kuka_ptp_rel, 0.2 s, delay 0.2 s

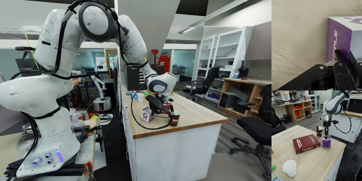R joints -20 31 21 -114 14 135 -34, 570 68 70, -14 34 -93, -35 86 37, 8. Camera 214 -476 455, 35 89 -28, 93 -37 -2

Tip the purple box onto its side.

PTP_REL {A1 0.26, A2 -0.12, A3 -0.28, A4 -0.07, A5 0.22, A6 -0.01, A7 -0.16}
GRIP(8.5)
